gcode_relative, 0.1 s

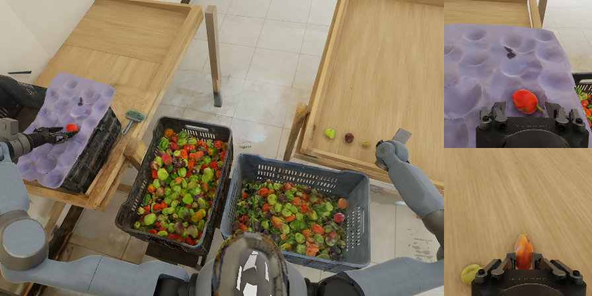R 604 -602 25, 50 -37 -78, -59 -80 0, 24. L 541 691 296, 70 -21 -69, -28 -96 0, 64. Camera -5 1 1161, 47 9 -88, 4 -100 -8

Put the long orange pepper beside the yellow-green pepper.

T1 G91 G1 X-0.2 Y0.0 Z-1.5 A0.0 B0.0 C0.0 S18.4
T2 G91 G1 X1.6 Y-0.4 Z-2.2 A0.0 B0.0 C0.0 S63.3
